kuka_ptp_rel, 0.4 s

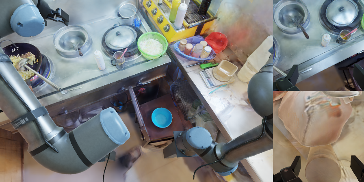R joints -139 -107 -87 -77 90 148, 294 -850 176, 0 0 -100, 31 95 0, 81. L joints -57 -73 -74 -101 74 34, 439 341 546, 46 -5 -89, -9 -100 1, 88. Camera -134 25 999, 46 -2 -89, -5 -100 -1

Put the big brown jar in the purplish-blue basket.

R: PTP_REL {A1 0.52, A2 -2.00, A3 -0.17, A4 2.22, A5 -0.01, A6 -0.01}
R: GRIP(87.4)
